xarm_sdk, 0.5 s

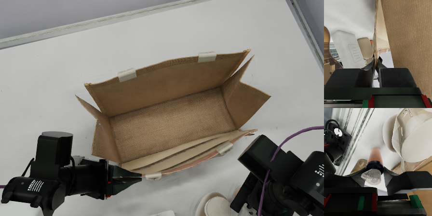R 155 -207 134, -12 18 -98, 78 63 2, 54. L 262 47 132, 0 -74 -68, 92 -27 30, 3. Camera 163 4 818, 33 -8 -94, -25 -97 -1
right.set_servo_cartesian([155.5, -207.0, 134.3, 178.9, -12.6, 129.0])
right.set_gripper_position(521)
left.set_servo_cartesian([262.2, 47.4, 132.3, 156.3, 42.5, 56.9])
left.set_gripper_position(33)

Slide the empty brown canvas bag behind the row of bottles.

right.set_servo_cartesian([144.4, -207.1, 137.7, 181.0, -14.9, 129.2])
right.set_gripper_position(121)
left.set_servo_cartesian([269.3, 55.6, 108.0, 160.7, 38.6, 61.7])
left.set_gripper_position(6)
